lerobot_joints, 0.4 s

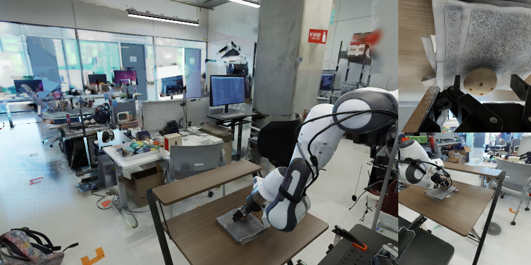R joints 6 55 -1 -115 -4 203 4, 673 77 40, 54 8 -84, -11 99 2, 79. Camera 96 694 676, 79 -54 -28, -56 -83 0
{"j1.pos": 6.1, "j2.pos": 55.3, "j3.pos": -1.1, "j4.pos": -114.5, "j5.pos": -4.0, "j6.pos": 203.4, "j7.pos": 3.7, "grip.pos": 89}

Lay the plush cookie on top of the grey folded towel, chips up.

{"j1.pos": 5.9, "j2.pos": 55.0, "j3.pos": -1.1, "j4.pos": -114.7, "j5.pos": -4.1, "j6.pos": 203.0, "j7.pos": 3.7, "grip.pos": 89}
